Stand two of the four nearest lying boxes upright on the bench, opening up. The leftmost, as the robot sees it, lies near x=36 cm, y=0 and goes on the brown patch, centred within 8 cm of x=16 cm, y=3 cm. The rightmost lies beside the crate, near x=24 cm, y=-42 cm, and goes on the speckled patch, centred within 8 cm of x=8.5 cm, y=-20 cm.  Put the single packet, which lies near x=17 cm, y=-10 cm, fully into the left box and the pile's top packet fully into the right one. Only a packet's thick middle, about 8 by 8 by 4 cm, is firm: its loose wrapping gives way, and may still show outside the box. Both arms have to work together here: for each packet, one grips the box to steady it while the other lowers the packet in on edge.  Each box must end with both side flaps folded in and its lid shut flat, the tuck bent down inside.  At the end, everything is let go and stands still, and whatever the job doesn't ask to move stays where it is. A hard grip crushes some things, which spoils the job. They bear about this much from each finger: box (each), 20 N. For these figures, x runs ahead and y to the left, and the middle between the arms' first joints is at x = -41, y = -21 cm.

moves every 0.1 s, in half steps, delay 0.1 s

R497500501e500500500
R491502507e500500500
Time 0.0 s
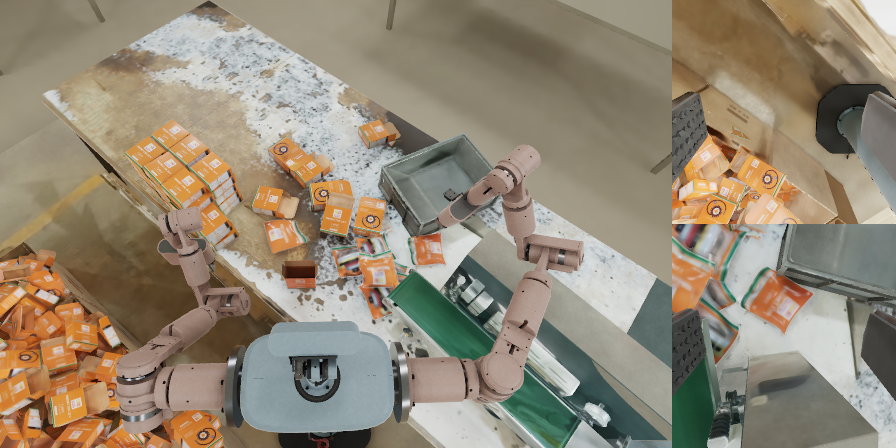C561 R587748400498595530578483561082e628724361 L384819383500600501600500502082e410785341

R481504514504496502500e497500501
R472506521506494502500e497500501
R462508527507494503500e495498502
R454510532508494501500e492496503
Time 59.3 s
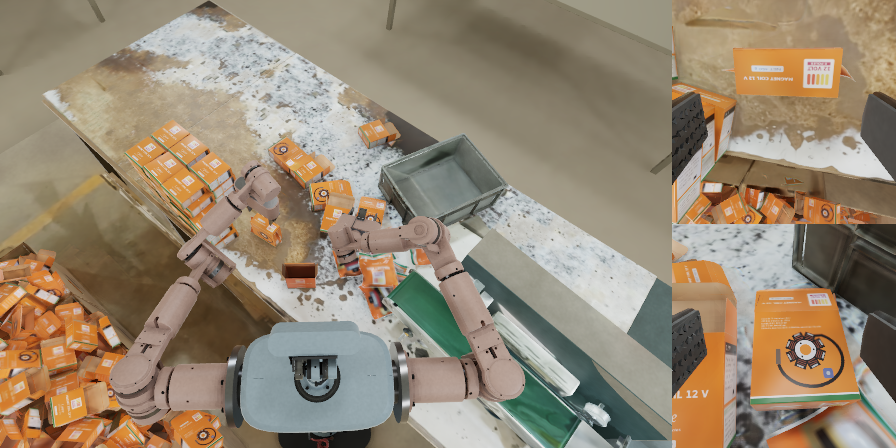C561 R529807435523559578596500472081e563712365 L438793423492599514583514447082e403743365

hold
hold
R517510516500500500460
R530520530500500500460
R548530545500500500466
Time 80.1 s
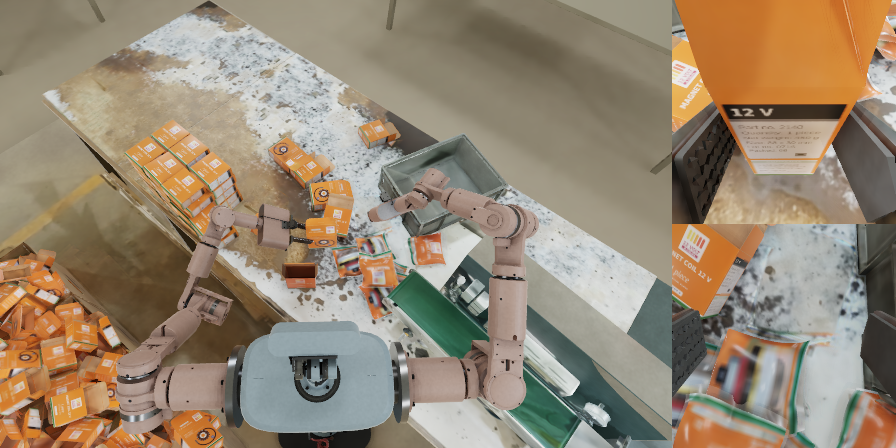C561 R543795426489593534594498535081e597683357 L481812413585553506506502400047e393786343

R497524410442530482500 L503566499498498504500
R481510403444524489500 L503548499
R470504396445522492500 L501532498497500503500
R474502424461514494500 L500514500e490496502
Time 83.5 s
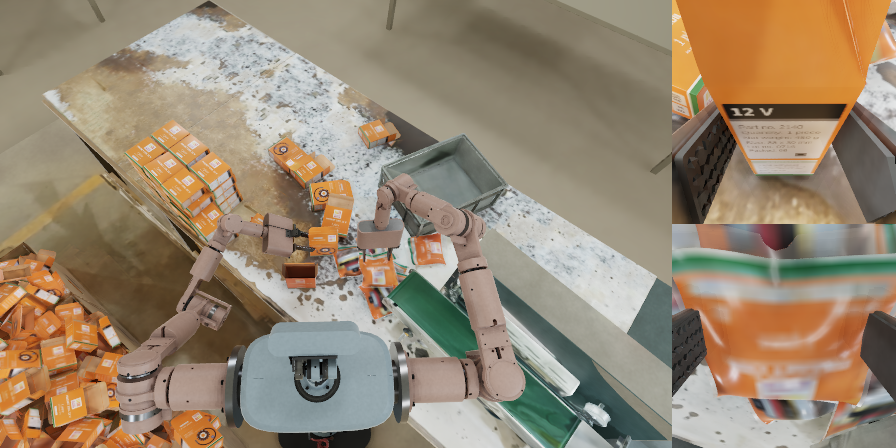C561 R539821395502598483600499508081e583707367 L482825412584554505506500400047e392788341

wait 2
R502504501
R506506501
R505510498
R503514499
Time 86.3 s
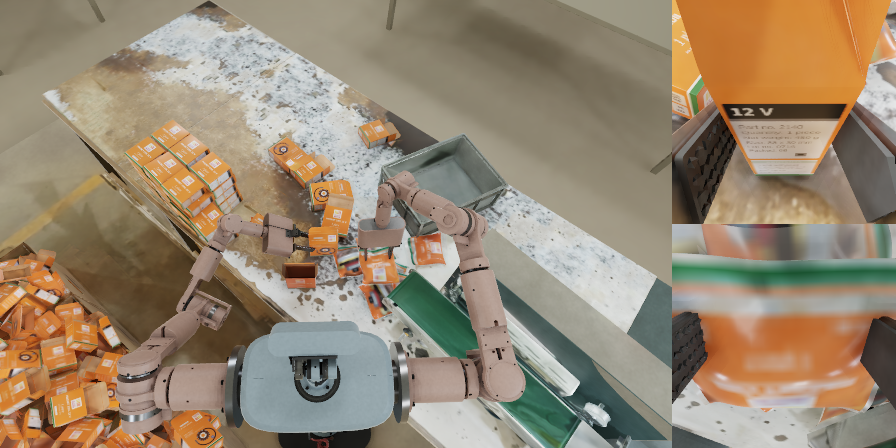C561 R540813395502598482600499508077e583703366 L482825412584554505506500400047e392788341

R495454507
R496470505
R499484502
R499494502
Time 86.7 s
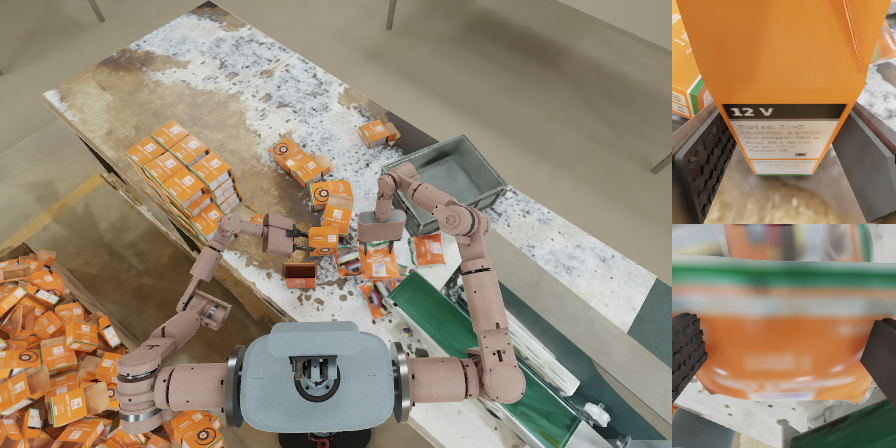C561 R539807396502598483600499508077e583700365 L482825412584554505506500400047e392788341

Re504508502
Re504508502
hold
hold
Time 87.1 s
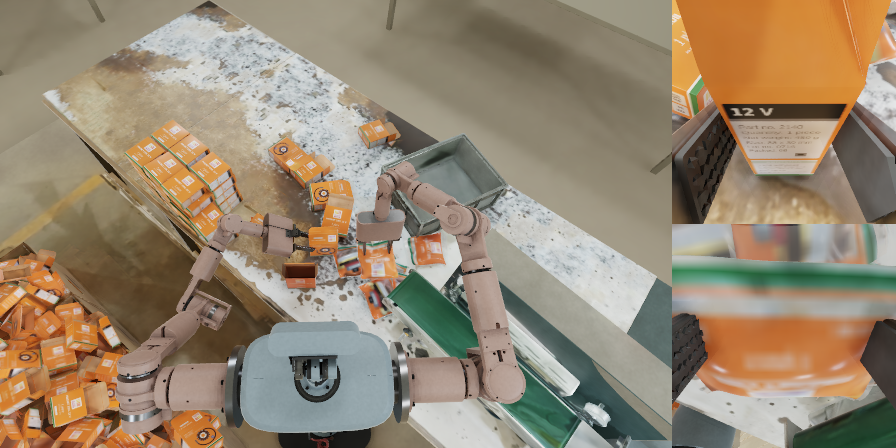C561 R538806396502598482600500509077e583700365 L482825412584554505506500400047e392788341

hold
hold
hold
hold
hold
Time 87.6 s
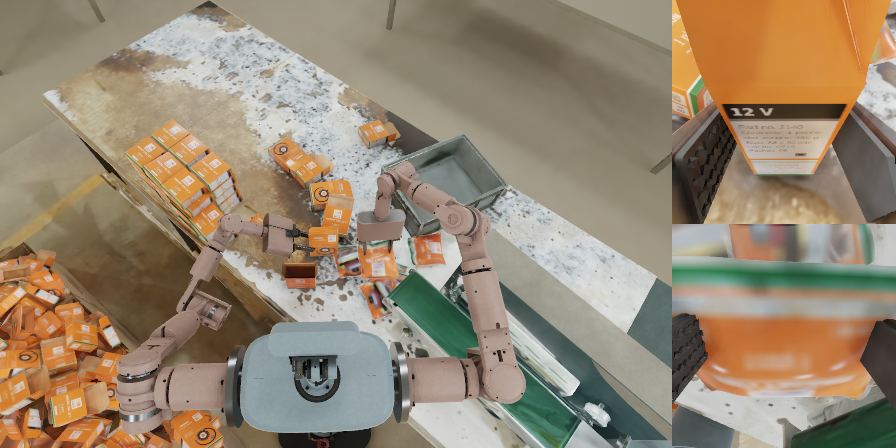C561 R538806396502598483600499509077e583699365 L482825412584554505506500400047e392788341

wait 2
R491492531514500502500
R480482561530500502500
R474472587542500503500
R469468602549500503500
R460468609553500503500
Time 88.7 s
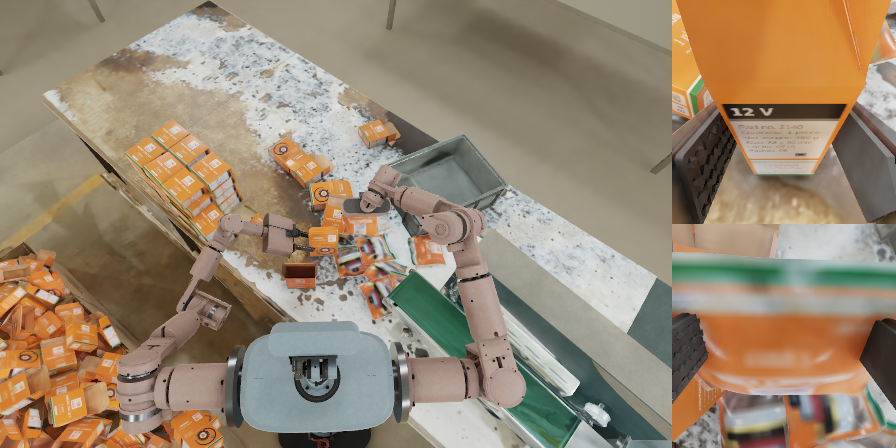C561 R521798433498588548600500504077e570690359 L482825412584554505506500400047e392788341

R390530518533496499500
R393536506527496498500
R400538501522496499500
R424538485514498502500
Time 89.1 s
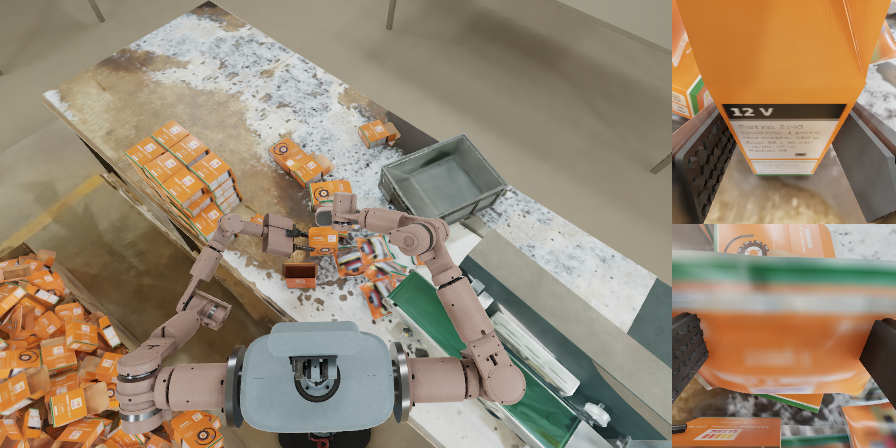C561 R501803437497576565600499506077e557699359 L482825412584554505506500400047e392788341

R450534474508500501500
R477522466
R493512466
R500498470496498500500e522510509
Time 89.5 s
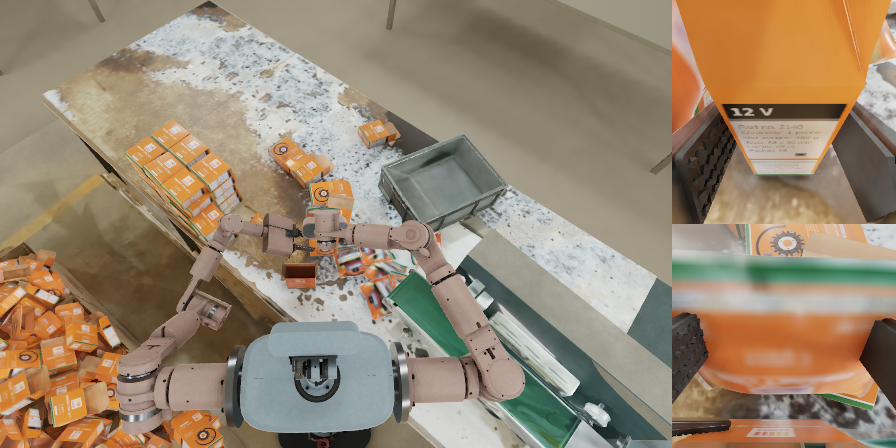C561 R492809431496573569600499506077e556714362 L482825412584554505506500400047e392788341

R501490472494498499500e528512512
R503492473485500500500
R503492473478500499500
R502494475480502500500
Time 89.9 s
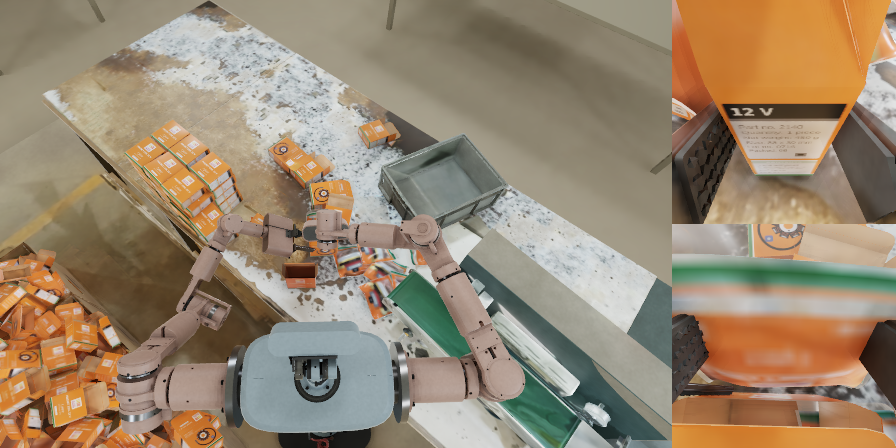C561 R493807425496579561600498508077e559714363 L482825412584554505506500400047e392788341

R501496477485502500500e515512506
R499498487491500501500e510516507
R498500495
hold
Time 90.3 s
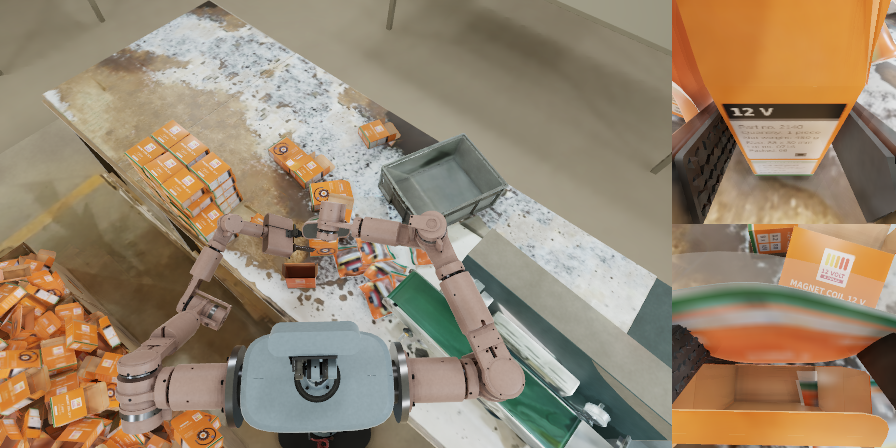C561 R493806423497583556600499507077e561715364 L482825412584554505506500400047e392788341

hold
R492474508
R487450516
R487428514
R492414509
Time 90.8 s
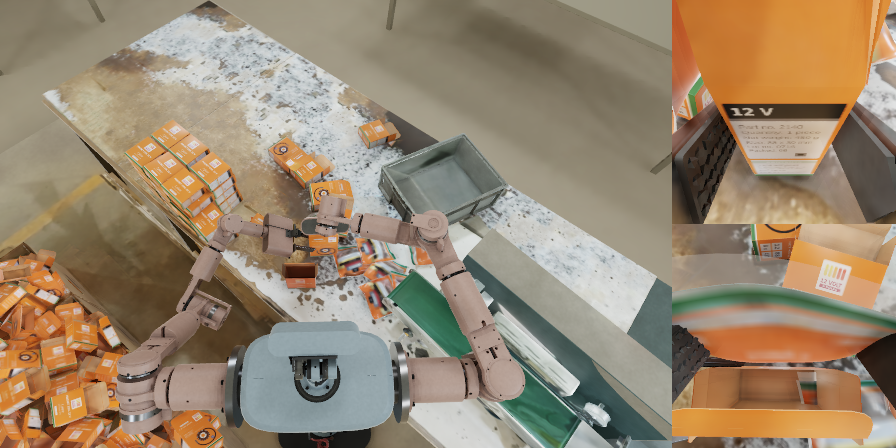C561 R491798424497584555600499507077e561712363 L482825412584554505506500400047e392788341

R495428507
R498450504e504490500
R499478502e506504502
R499494502
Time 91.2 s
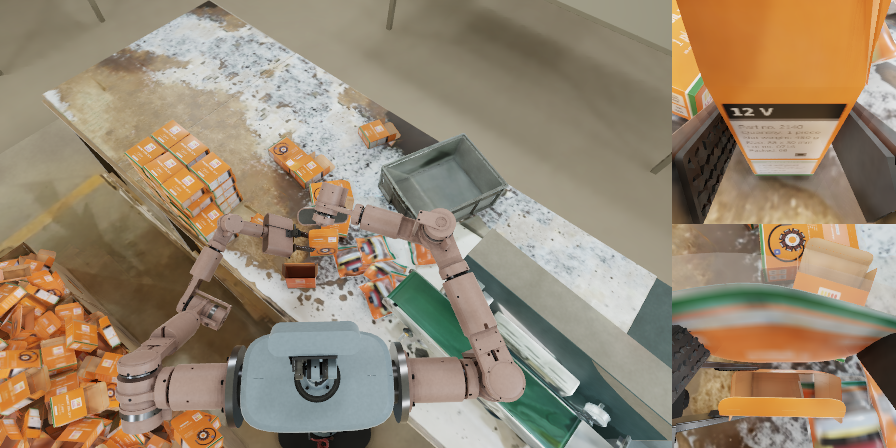C561 R491787425497583555600499507077e560707362 L482825412584554505506500400047e392788341

hold
hold
hold
R501508494
R501518487
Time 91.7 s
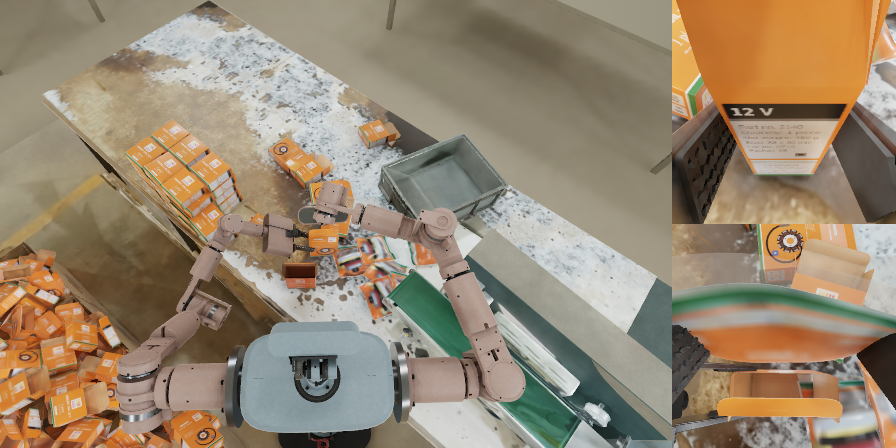C561 R491787425497583555600499506077e561708363 L482825412584554505506500400047e392788341

R502518490
R500512496
R502500486
R502488475e507504503
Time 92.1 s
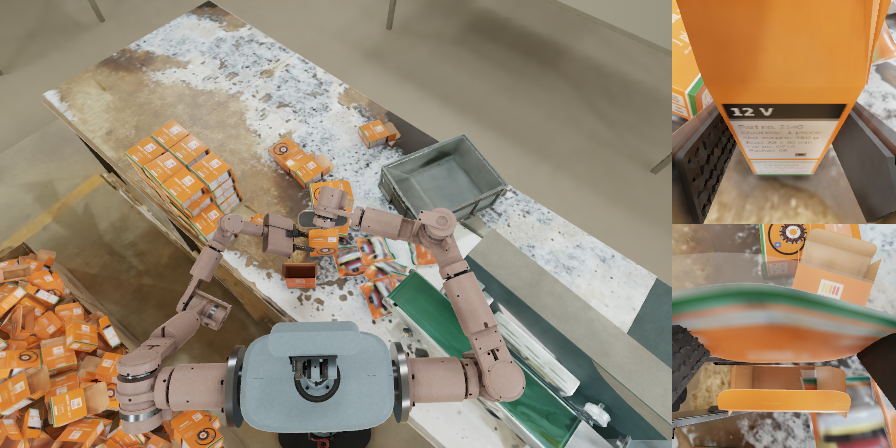C561 R491790422497583555600500506077e561709363 L482825412584554505506500400047e392788341

R502484464e509500504
R501486457
R503490451
R504496450
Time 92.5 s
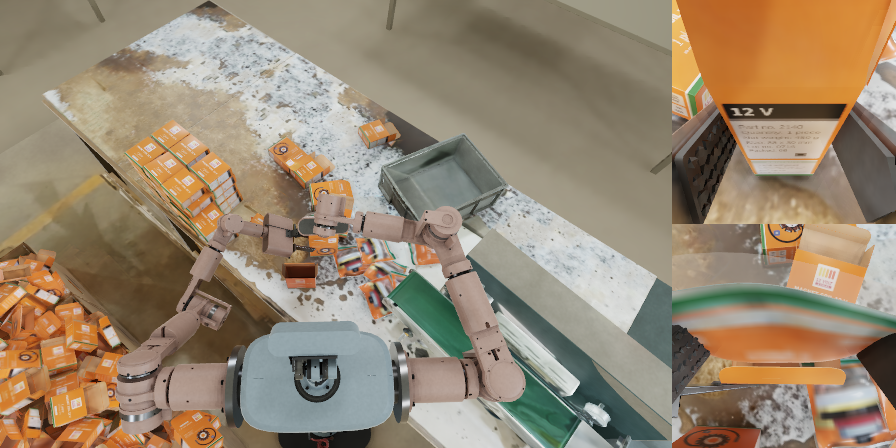C561 R491787413497583555600500506077e563708363 L482825412584554505506500400047e392788341

R503502467
R501506483
R501526509e499532506
R498546530e498550510
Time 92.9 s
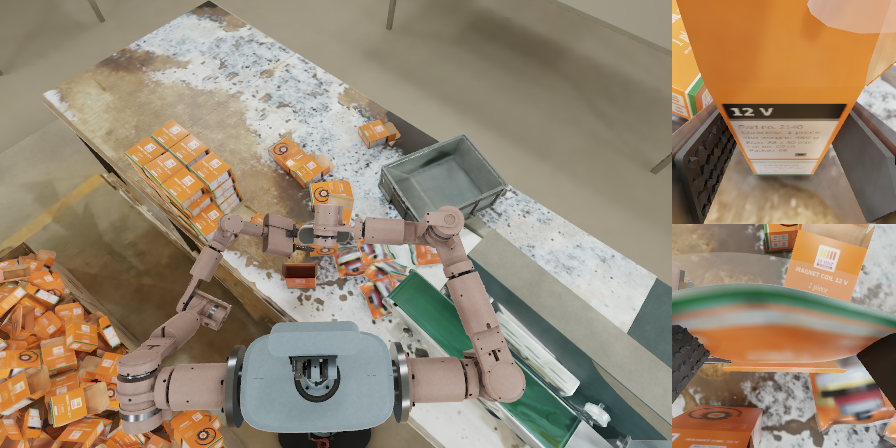C561 R491788409496583555600500507077e563707363 L482825412584554505506500400047e392788341

R488538517
R477516503
R473504497
R475502498
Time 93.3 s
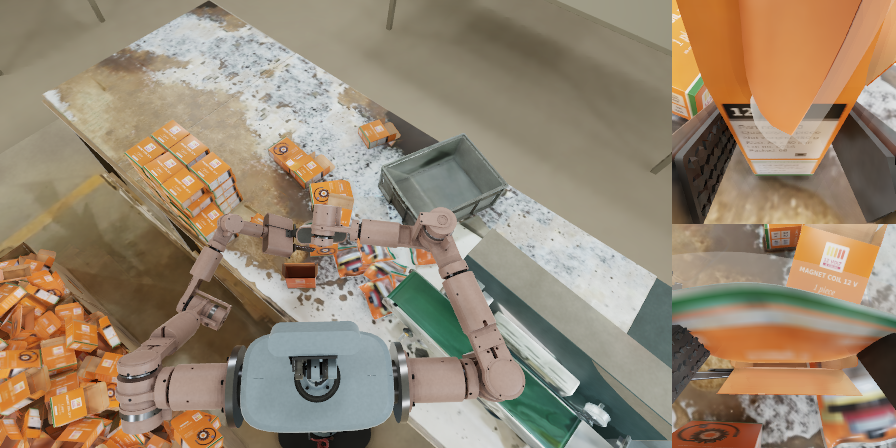C561 R489794412497583555600499506077e561713364 L482825412584554505506500400047e392788341

R500500500
R524500499e526512511
R533500503e533512514
R533502503
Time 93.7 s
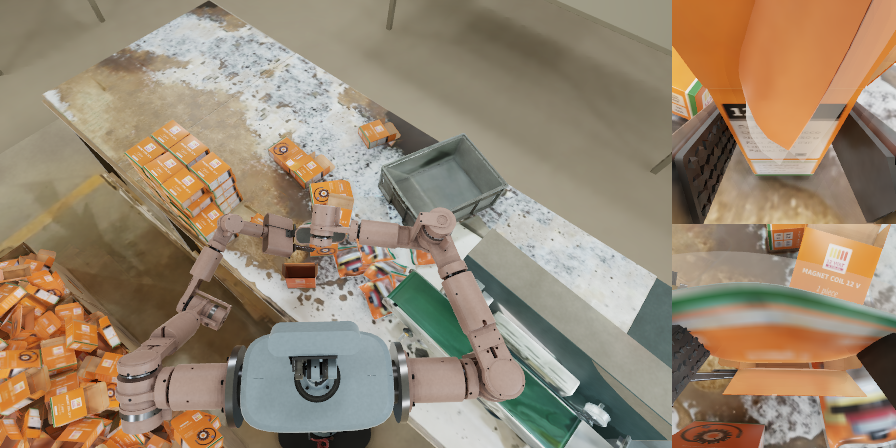C561 R490794412497583555600499507077e562714364 L482825412584554505506500400047e392788341

R530500502
R527500503
R501500503
R476500501
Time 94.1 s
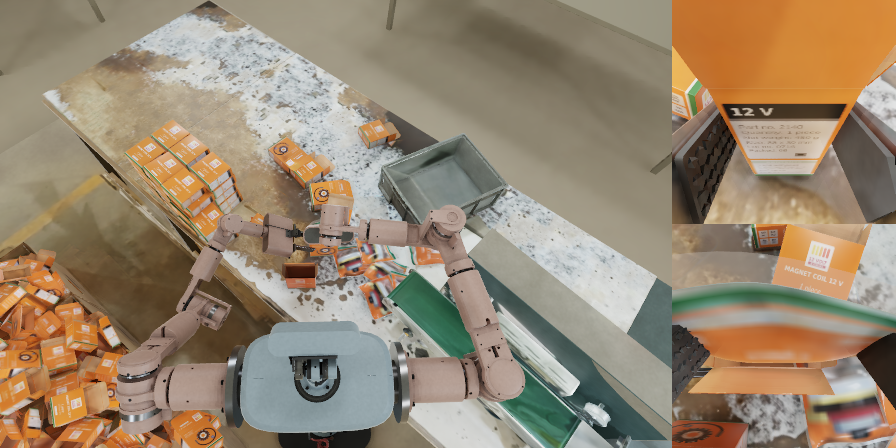C561 R495794412497583555600499506077e566715365 L482825412584554505506500400047e392788341

R476500496
R484502497e486518498
R494508499e493524501
R498516499
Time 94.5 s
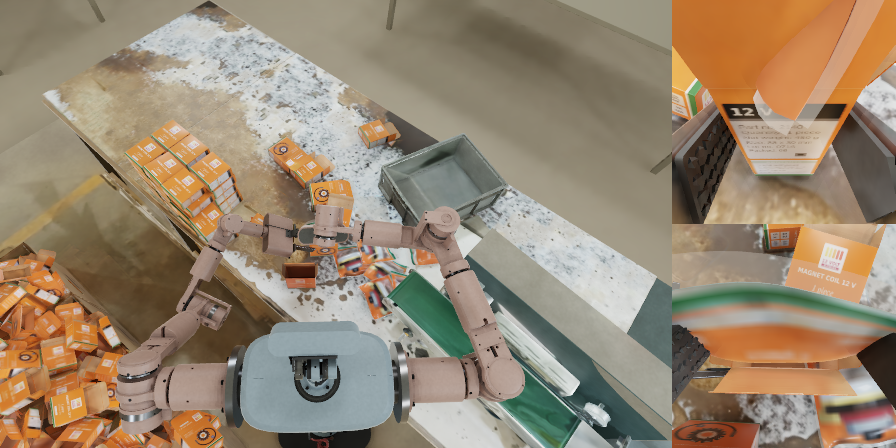C561 R491794412496583556600499507077e563716365 L482825412584554505506500400047e392788341

R501520498
R500520500
R499518502
R501518503
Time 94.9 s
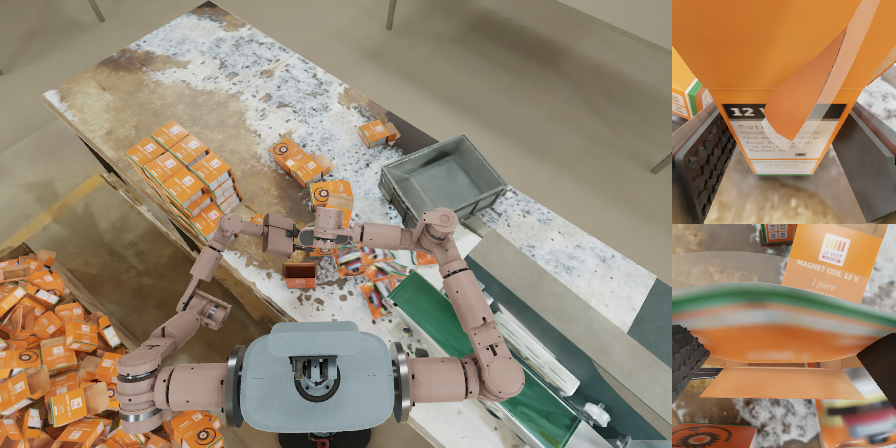C561 R491799412497583555600499507077e563720365 L482825412584554505506500400047e392788341

R501510503
R500504500e500514500
Re500512500
hold
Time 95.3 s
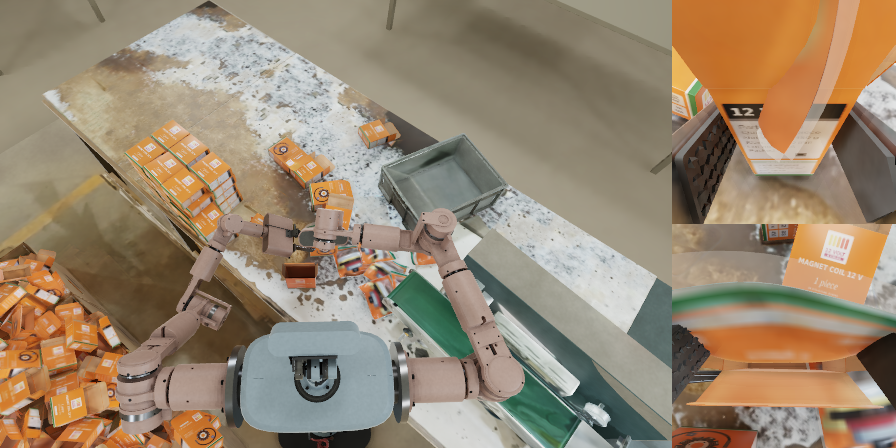C561 R491800412497583555600500507077e563722365 L482825412584554505506500400047e392788341

hold
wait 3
R500512500497502501500
R501524498496502500500
R501534498486500498500
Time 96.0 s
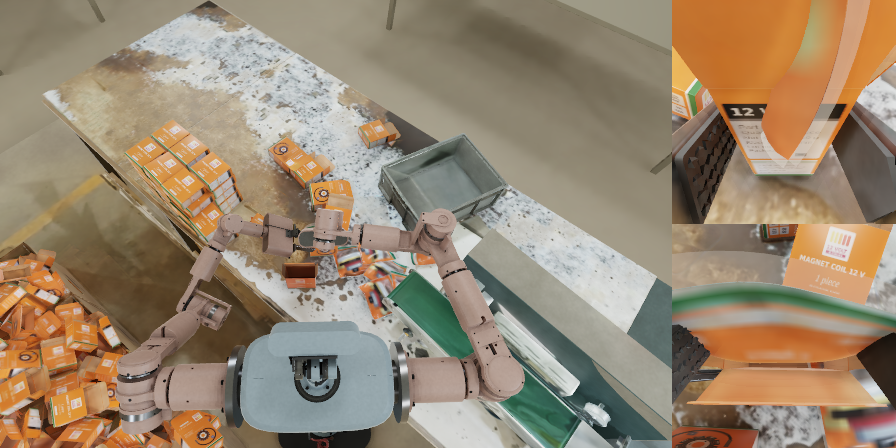C561 R491802412497584554600500506077e563724365 L482825412584554505506500400047e392788341

R501540498477500499500
R499538497472502499500
R499538497472502499500
R497526497482502501500
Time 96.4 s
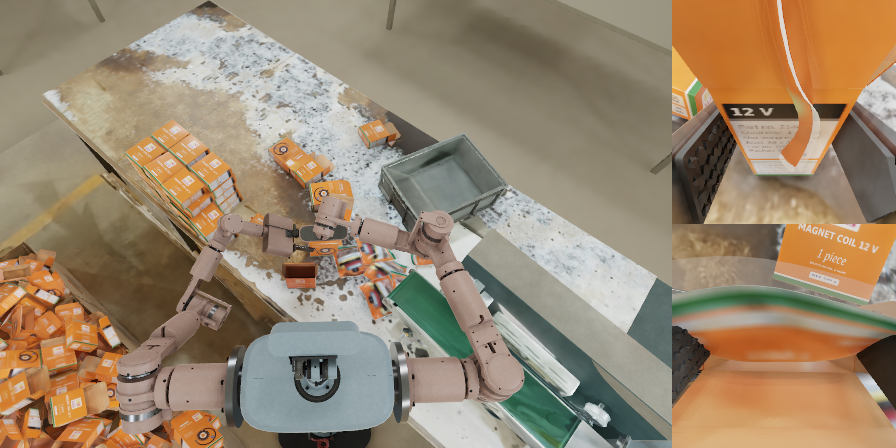C561 R492808413499591541600498507077e561727365 L482825412584554505506500400047e392788341

R499518497489502500500
R499508497
Re502512501
Re504512502
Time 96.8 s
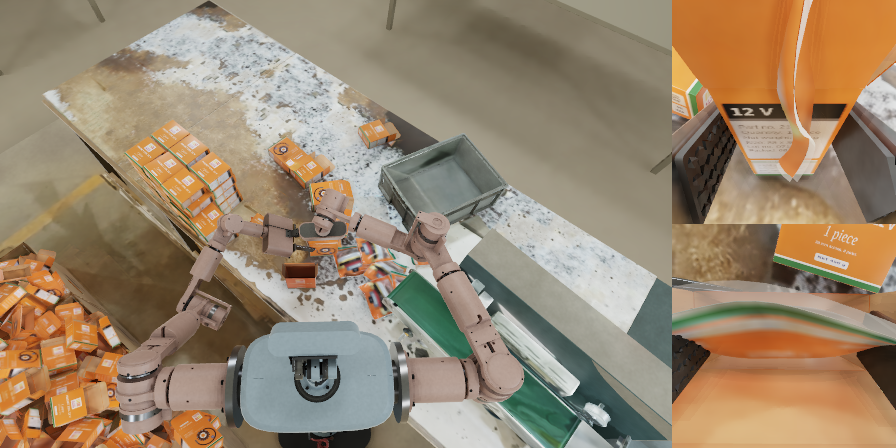C561 R492811413499594535600498506077e559729364 L482825412584554505506500400047e392788341

hold
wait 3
R500504500
R500506500
R500510500
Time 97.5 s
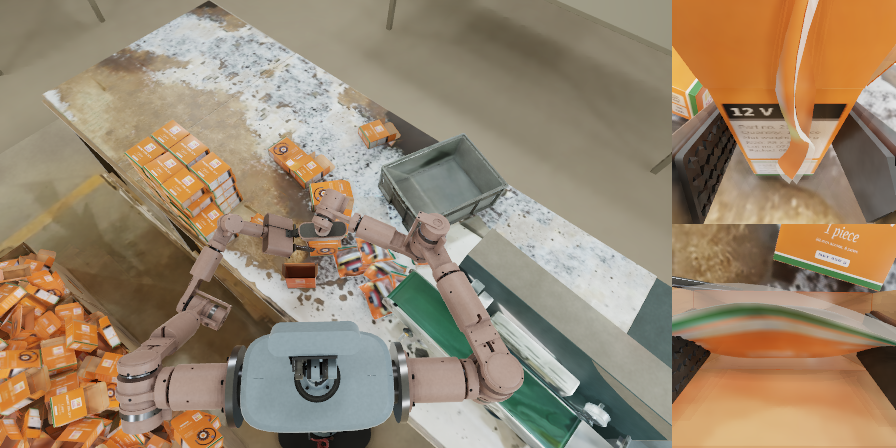C561 R491812413499594534600498506077e559731364 L482825412584554505506500400047e392788341

R500514500
R500518500
R500520500
R500518500
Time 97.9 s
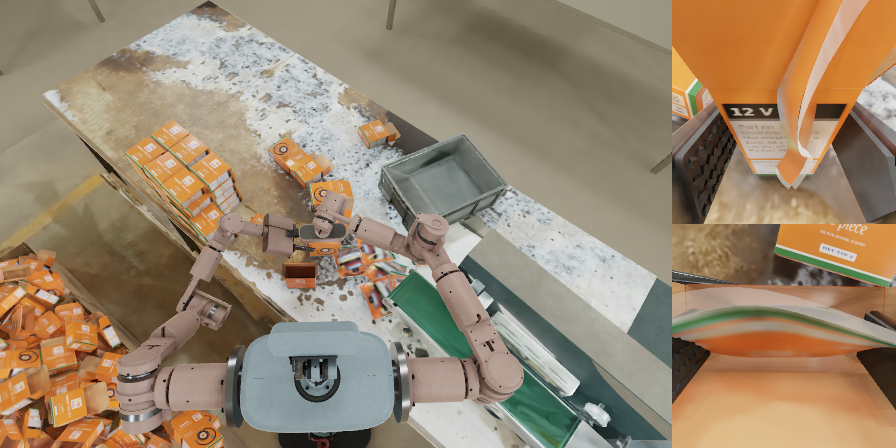C561 R491815412499594534600499506077e559733364 L482825412584554505506500400047e392788341

R500516500
R500510500e503518499
Re504514500
hold
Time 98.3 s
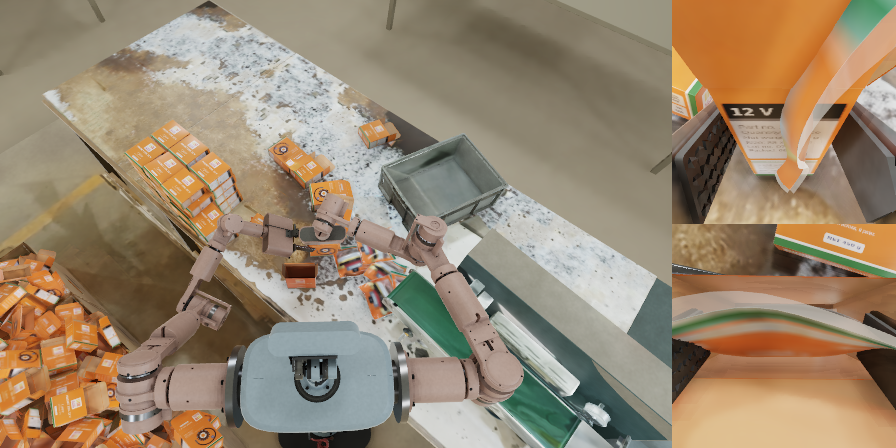C561 R491818412499594534600499506077e559735364 L482825412584554505506500400047e392788341

hold
hold
R500500500500500500514
hold
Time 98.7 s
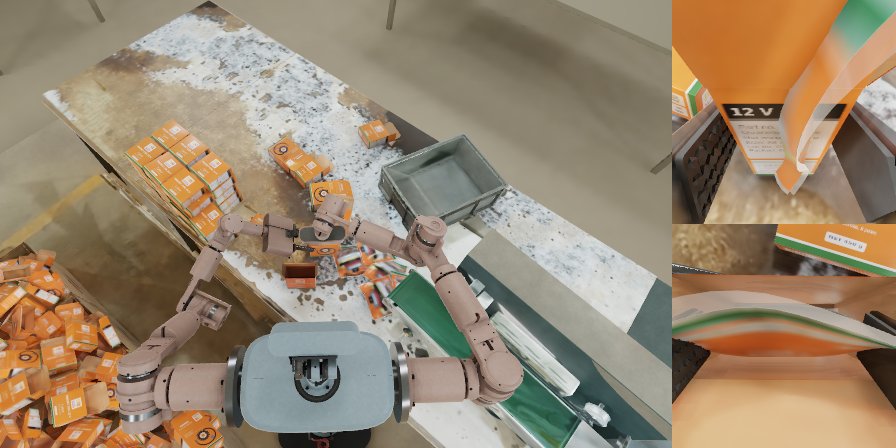C561 R491818412499594534600499506079e559735364 L482825412584554505506500400047e392788341

hold
hold
R500486500
R500474500
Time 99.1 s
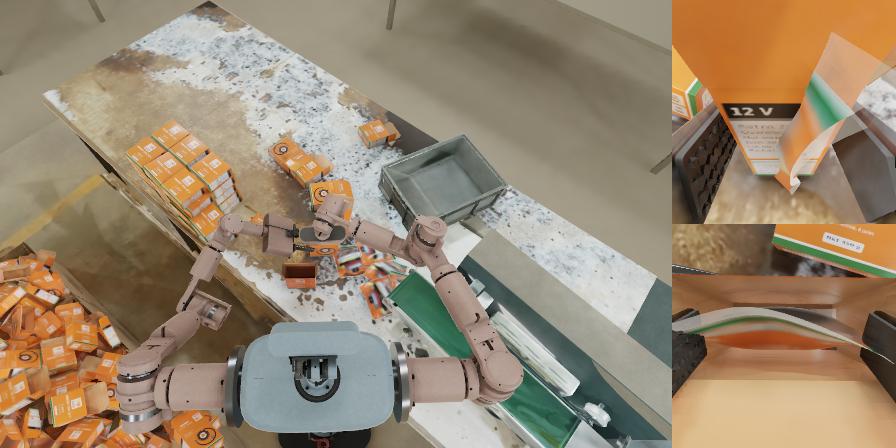C561 R491817412499594534600498506081e559735364 L482825412584554505506500400047e392788341

R500458500502500501500 L500500500500500500524
R499448497 L498498499500500500524
R499438493510500502500 L478478501500500500509
R501432487516500503500 L458456502
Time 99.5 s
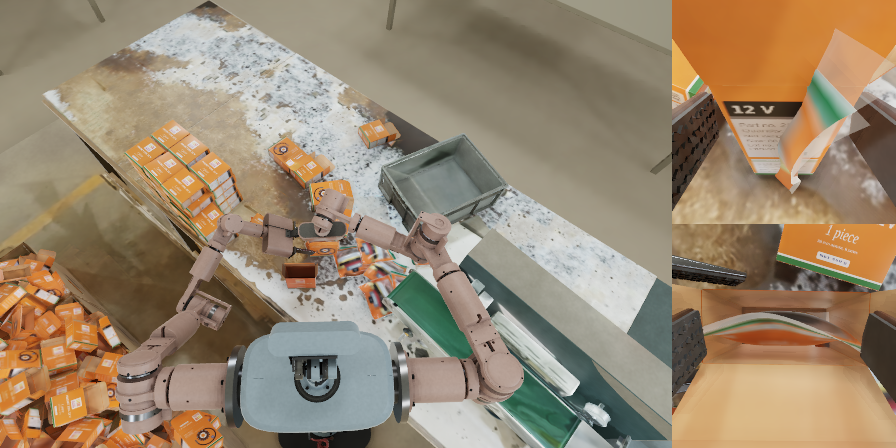C561 R491808412498593536600500506081e560731364 L481825412583555505506499400070e391788341

R504448491513498499500 L436438497500500500513
R502464494509500499500e506492502 L421430490502500501512
R502484496e504504502 L414428487
L413428485
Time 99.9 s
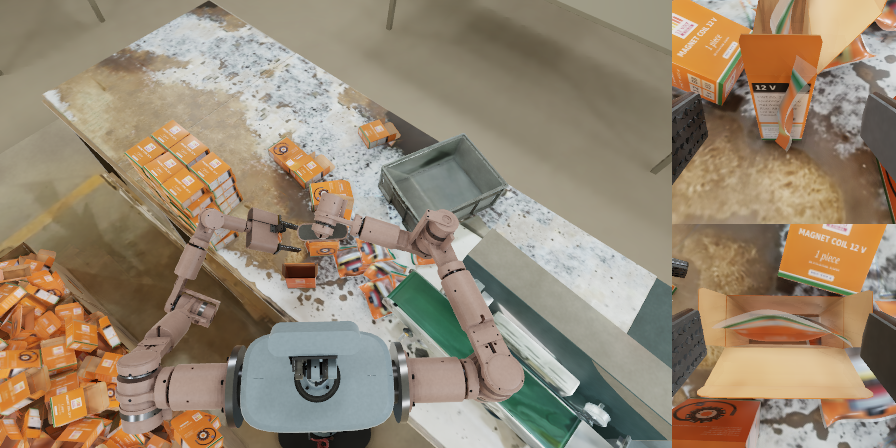C561 R491798409498590543600500506081e562726365 L465810410583555505506499400082e380785341

L412428482
L411428484
L418432484
L424434485
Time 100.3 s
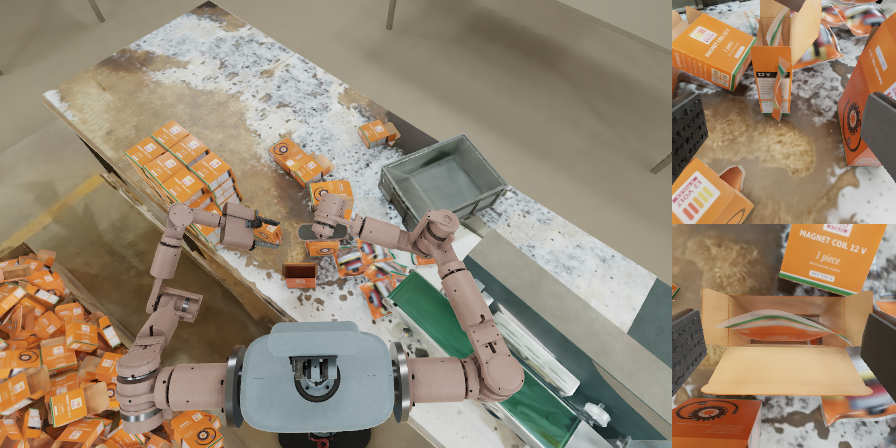C561 R491798409498590543600500506081e562726365 L450797407583555505506499400082e370782341

L446454490
L461468494e487490501
L480484496e497496501
L496492500
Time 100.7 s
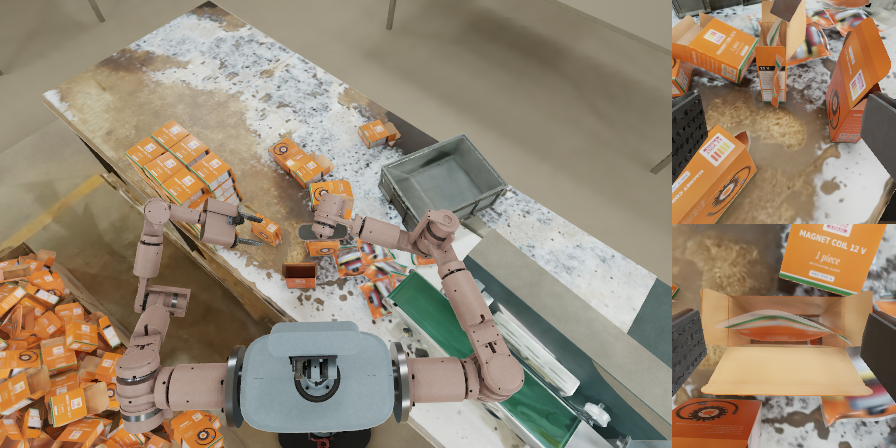C561 R491798409498590543600500506081e562726365 L439789405583555506507500400082e363778341

hold
hold
hold
hold
R515502504500498500460
